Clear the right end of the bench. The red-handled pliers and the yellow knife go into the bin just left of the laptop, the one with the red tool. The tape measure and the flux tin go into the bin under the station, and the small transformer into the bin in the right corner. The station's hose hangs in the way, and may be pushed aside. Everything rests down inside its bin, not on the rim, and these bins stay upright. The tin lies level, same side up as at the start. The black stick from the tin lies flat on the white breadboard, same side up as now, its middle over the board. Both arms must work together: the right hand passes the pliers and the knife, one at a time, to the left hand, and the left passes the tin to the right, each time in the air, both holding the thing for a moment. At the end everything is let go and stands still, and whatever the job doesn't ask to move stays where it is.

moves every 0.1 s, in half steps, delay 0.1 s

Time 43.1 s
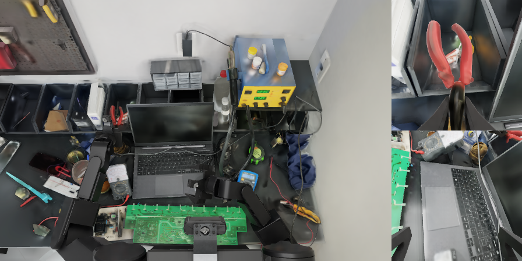C561 R490759339424554534515463592096e583768285 L413764401504560580600501495016e390742288

L498532581491494500490
L499532572491496500490
L497532567491498500490
L497532563491500500490
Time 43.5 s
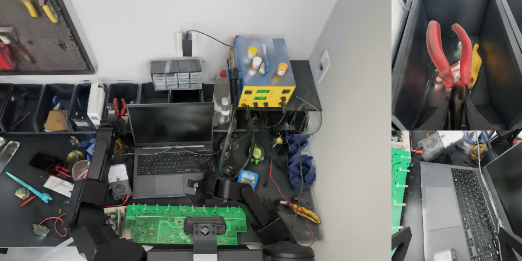C561 R490759339424554534515463592096e583768285 L412770416502564577600500497016e397740302

L498532561490500501490
L497534546488498500490
L501538535487498499490
L500544521487500502490
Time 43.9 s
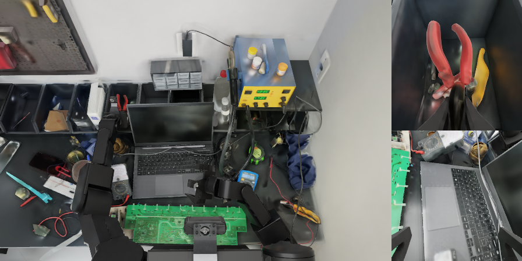C561 R490759339424554534515463592096e583768285 L412777426502569573600500497016e403735314

L503542515488500500490
L501540510488498500490
L503534511488498500490
L506516510
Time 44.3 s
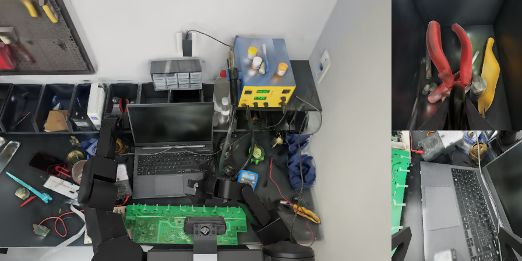C561 R490759339424554534515463592096e583768285 L411786428502575567600500497016e407732320

L507500508
L508492507
L510490508
L510490508
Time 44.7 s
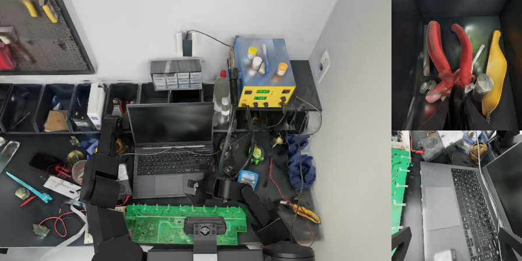C561 R490759339424554534515463592096e583768285 L411789428501577564600500498016e409731322

L510490508
L510490508
L508490507
L506492506
L503496502
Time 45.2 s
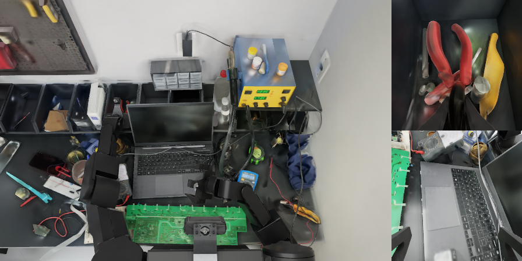C561 R490759339424554534515463592096e583768285 L411788429501576565600500498016e409730322

hold
hold
hold
hold
